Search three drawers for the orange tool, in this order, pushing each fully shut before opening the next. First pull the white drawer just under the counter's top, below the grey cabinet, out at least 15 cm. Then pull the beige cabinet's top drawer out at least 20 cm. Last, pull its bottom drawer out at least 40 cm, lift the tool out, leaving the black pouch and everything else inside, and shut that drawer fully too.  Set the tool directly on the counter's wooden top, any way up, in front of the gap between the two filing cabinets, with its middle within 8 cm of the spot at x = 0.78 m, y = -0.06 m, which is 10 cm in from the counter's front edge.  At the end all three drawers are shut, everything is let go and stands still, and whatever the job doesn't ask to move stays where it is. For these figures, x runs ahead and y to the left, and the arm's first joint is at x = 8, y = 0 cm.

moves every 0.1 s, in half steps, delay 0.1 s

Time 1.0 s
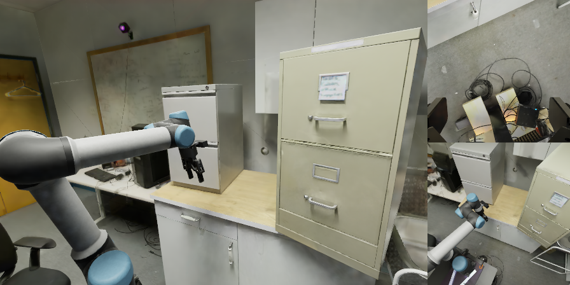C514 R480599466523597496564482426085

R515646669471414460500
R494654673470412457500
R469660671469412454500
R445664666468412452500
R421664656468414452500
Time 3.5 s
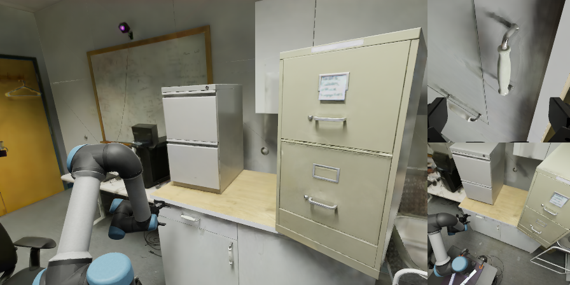C514 R428671512582547534527417549085

R500504496
hold
hold
hold
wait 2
R510504507501502498475
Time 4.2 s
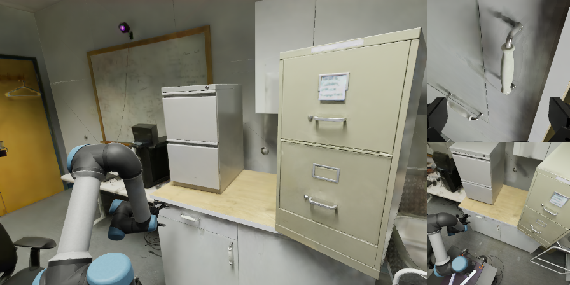C514 R428671511582547534527417550085

R521508511503502499475
R530512517503504497475
R537514520503504497490
R539516521503504497487
R540516523504504495500
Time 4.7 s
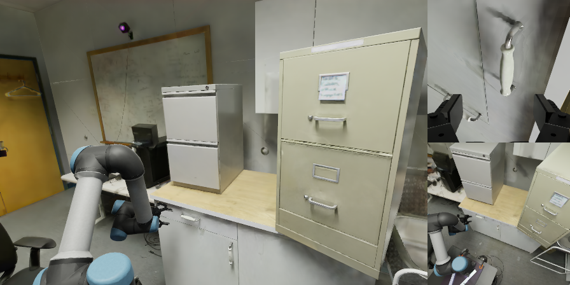C514 R432673513583545533526417549060

R539514521504504495500
R539514521504504495475
R541514522503504497475
R541516522503504497475
R543516522
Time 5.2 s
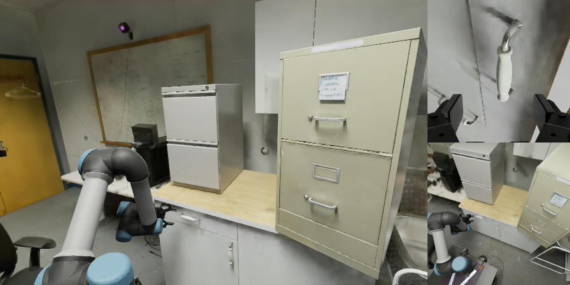C514 R437675515584543532526415547054

R542518524503504497486
R542518524
R540516523503502497500
R541516522502502496494
R541516522502502496495
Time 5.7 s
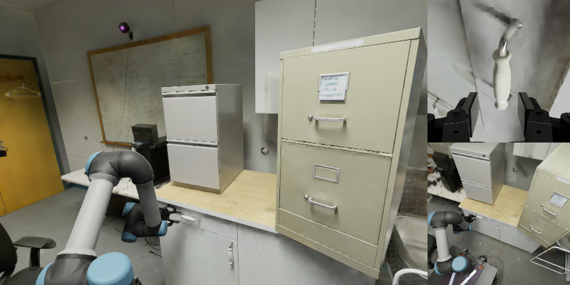C514 R443678518585542531525415546034

R542518520502502496495
R542518520
R543518520
R543518520
R542518520
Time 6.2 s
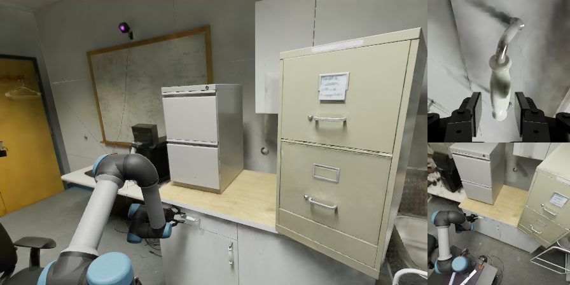C514 R449681521586540531524414545029

R534514517
R529512514
R519508510503500499495
R514506508502500501495
R510502507502500501486
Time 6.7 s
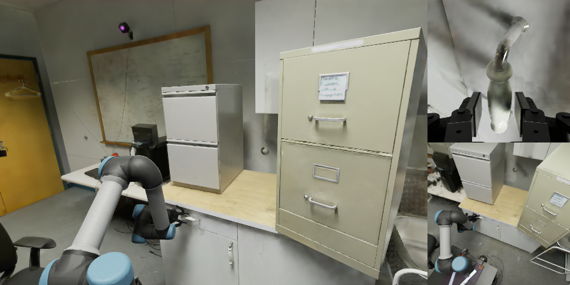C514 R454683523586540531524414545029

R507502505502500501486
R505500504502500501488
R503500503502500501489
R501500503500500500494
R501500503500500500495
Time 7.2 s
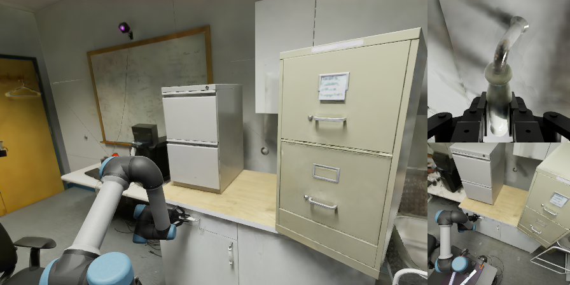C514 R454683523586540531524414544014

R500500500500500500487
R500500500500500500487
R494498489500500500488
R485498474500500500488
R480498465500500500488
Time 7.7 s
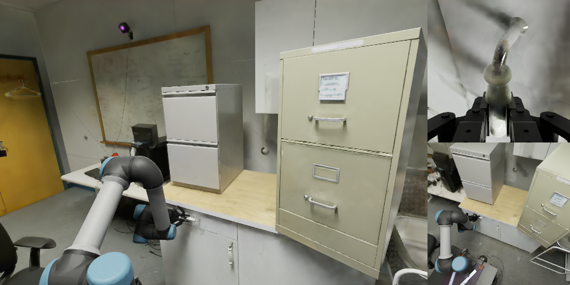C514 R454683523586540531524413544012

R475498457
R474498454
R473498452
R475498452
R475498452
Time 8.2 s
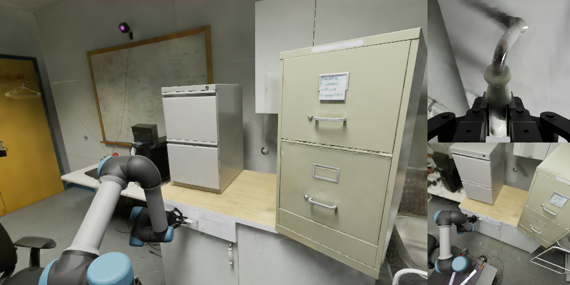C514 R451683517586540531524413544012

R475498452
R475498452
R473498452
R473498452
R473498452
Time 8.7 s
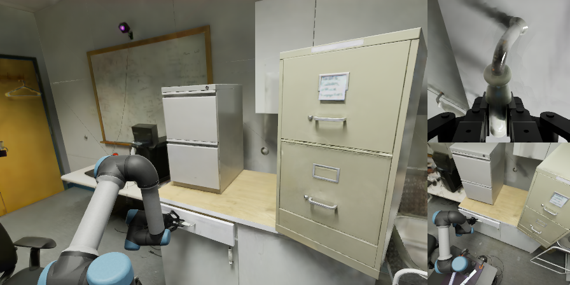C514 R447683511586540531524413544012

R475498452
R475498452
R475498452
R475498452
R475498452
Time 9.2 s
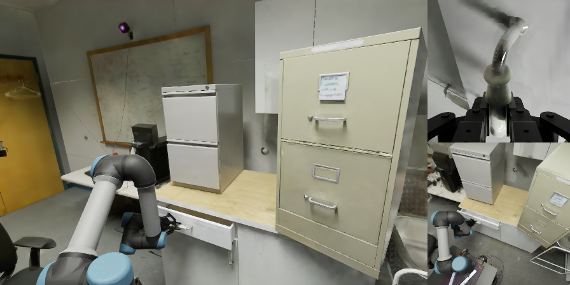C514 R444683504586540531524413544012

R475498452
R474498454
R476498455
R479498463
R482498466
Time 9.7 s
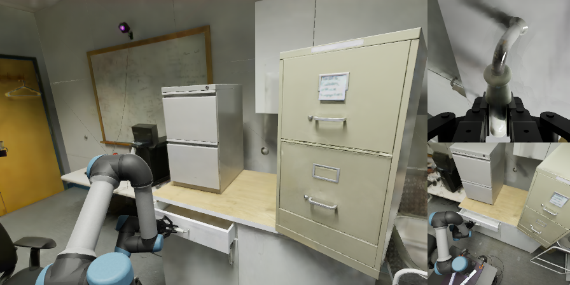C514 R441683498586540531524413544012

R483498469
R483498469
R484498471
R484498471
R485498474
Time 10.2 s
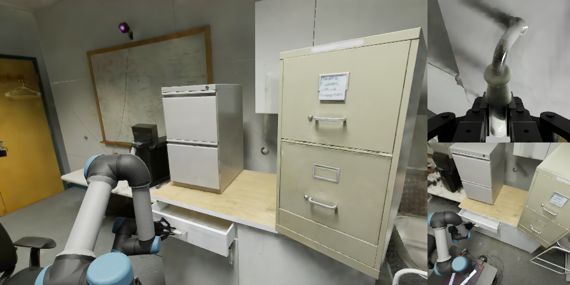C514 R438683494586540531524413544012

R486498477
R488498477
R489498480
R490498483
R490498483
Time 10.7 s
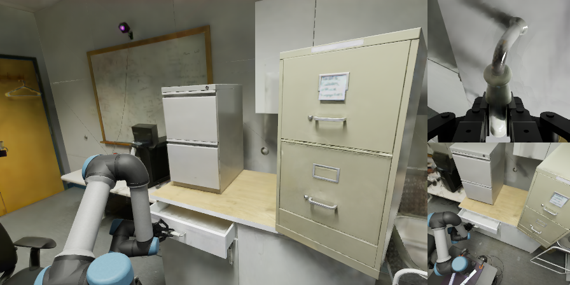C514 R437683491586540531524413544012

R492498484
R491498485
R493498486
R492498488
R492498488
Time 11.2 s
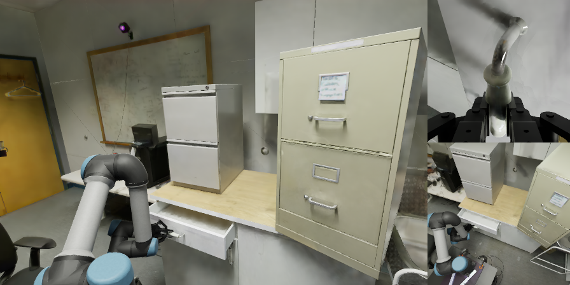C514 R436683489586540531524413544012

R492498488
R494498489
R494498489
R494498489
R494498489
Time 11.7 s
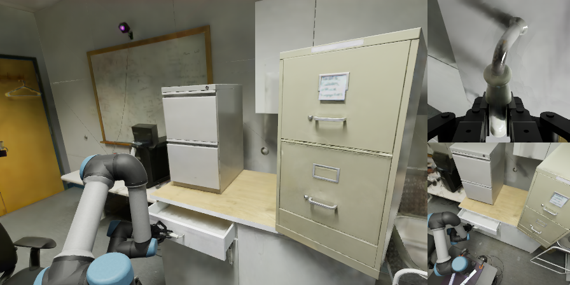C514 R435683488586540531524413544012

R494498489
R492498488
R494498489
R495498491
R497498492
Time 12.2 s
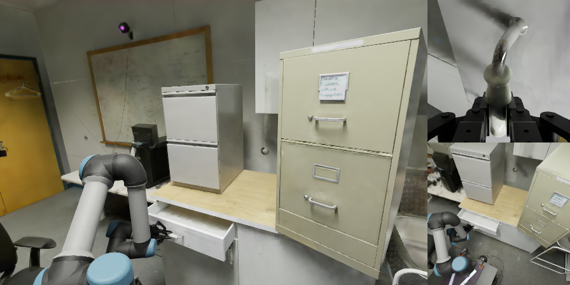C514 R435683487586540531524413544012

R496498494
R496498494
R498498495
R498498495
R497498497
R497498497
R504498506
R508498516
R514498528
R518498536
R520498539
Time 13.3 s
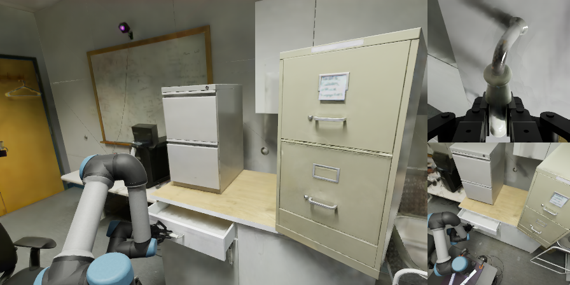C514 R436683489586540531524414544012

R522498542
R522498542
R522498542
R522498542
R523498542
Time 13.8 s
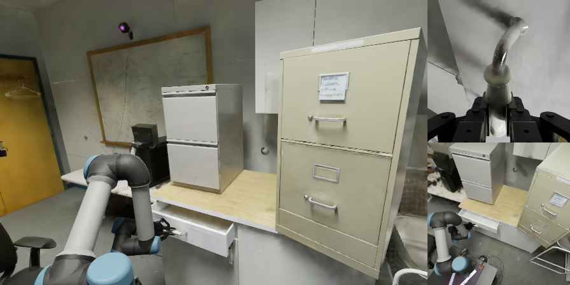C514 R439683495586540531524414544012

R523498544
R523498544
R523498544
R522498542
R522498542
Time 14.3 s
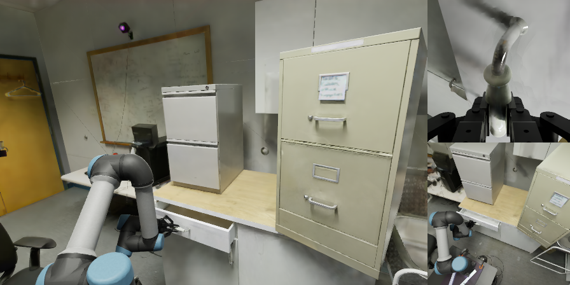C514 R442683501586540531524414544012

R522498542
R523498544
R523498544
R523498544
R523498544
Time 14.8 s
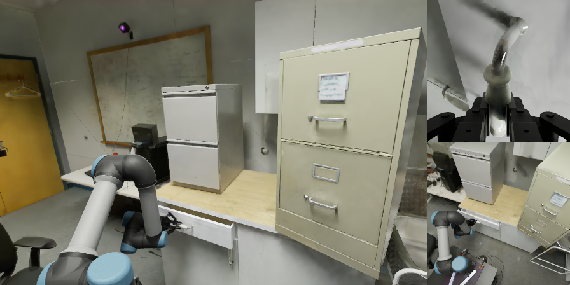C514 R446683507586540531524414544012

R522498542
R516498533
R515498530
R514498528
R514498528
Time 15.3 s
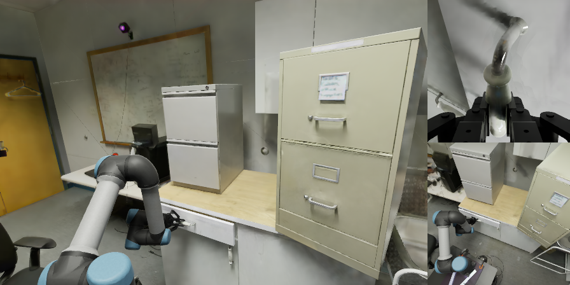C514 R449683513586540531524414544012

R514498528
R513498525
R511498524
R510498522
R509498519
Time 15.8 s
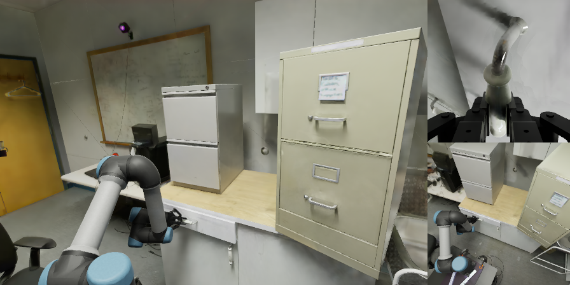C514 R451683517586540531524414544012

R509498519
R508498516
R506498516
R505498513
R506498511
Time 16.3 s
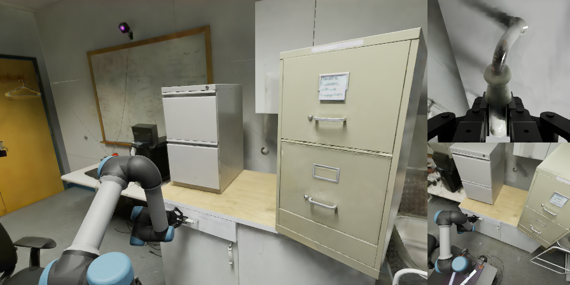C514 R452683520586540531524414544012

R504498510
R504498510
R504498510
R505498509
R503498508
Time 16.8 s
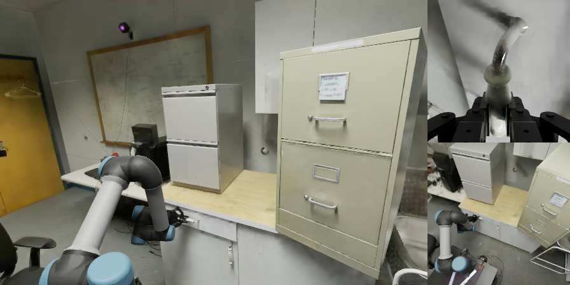C514 R453683521586540531524414544012

R503498508
R503498508
R503498508
R503498508
R503498508
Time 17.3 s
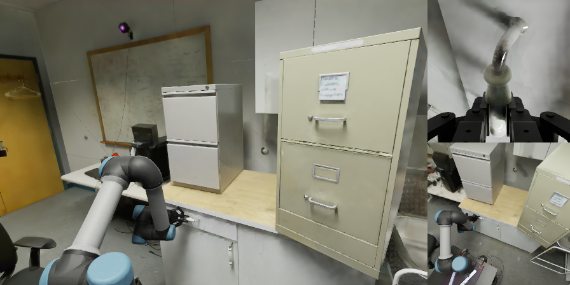C514 R454683522586540531524414544012

R503498508
R503498508
R502498505
R500498504
hold
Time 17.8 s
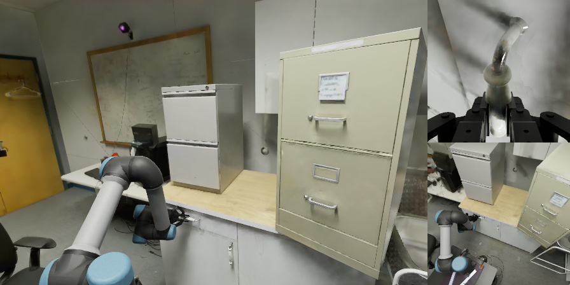C514 R454683523586540531524414544012

hold
hold
R499498502500500500517
R500498500500500500517
R500498500500500500517
R500498500500500500517
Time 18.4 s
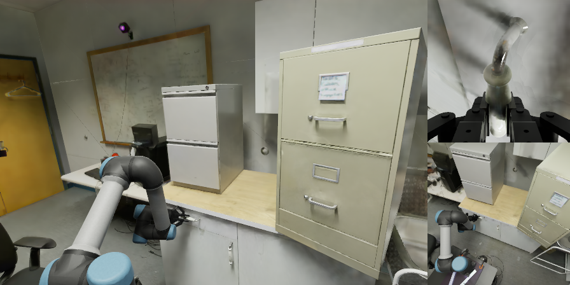C514 R454683523586540531524414544015

R500498500500500500511
hold
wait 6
R470478489
R438458478
R437416458
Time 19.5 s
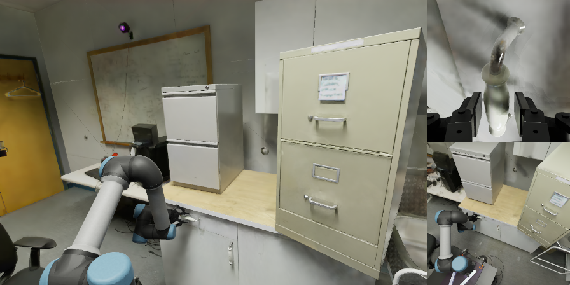C514 R453682523586540531524414544029

R447382441
R484360424501502498500
R519348413503502499500
R554350408503504497500
R553388427
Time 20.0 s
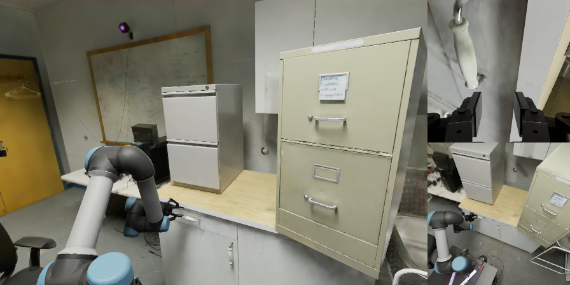C514 R449663513587539531524413544029

R568392427
R579394425505502498500
R593384418505504498500
R605376412505504498500
R582404430
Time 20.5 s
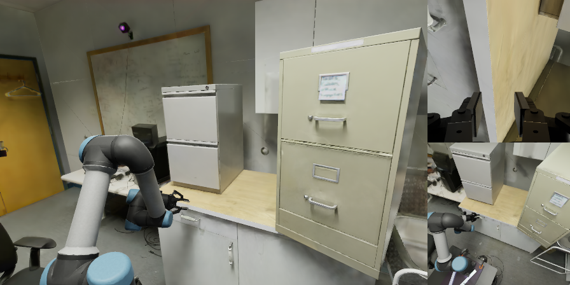C514 R460647503587538530524412542029

R585402427505504498500
R588398424
R598388417505504498500
R607378411505504498500
R582406430
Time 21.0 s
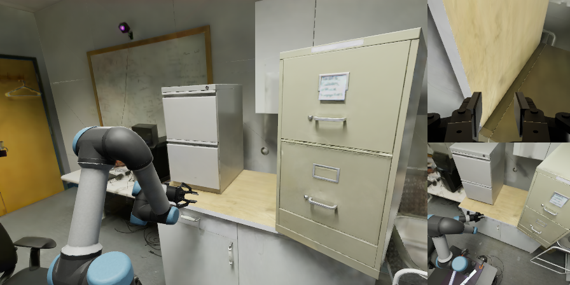C514 R474631492588537529524411539029

R584402429
R588400426503502499500
R597388419505502498500
R605380412505504498500
R582406430
